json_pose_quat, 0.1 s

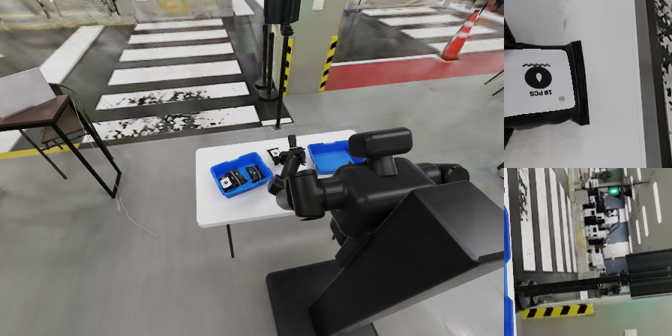R 385 -251 197, 100 9 -1, 9 -99 -11, 104. L 624 111 28, 66 30 -68, 18 -95 -25, 66. Camera -338 451 1059, 65 -12 -75, -18 -98 0
{"right": {"position": [0.385, -0.251, 0.197], "rotation": [0.071, -0.710, 0.004, -0.701], "gripper": 0.104}, "left": {"position": [0.624, 0.111, 0.028], "rotation": [0.150, -0.917, -0.037, -0.368], "gripper": 0.066}}

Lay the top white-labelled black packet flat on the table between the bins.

{"left": {"position": [0.626, 0.109, 0.021], "rotation": [0.149, -0.916, -0.037, -0.371], "gripper": 0.050}}
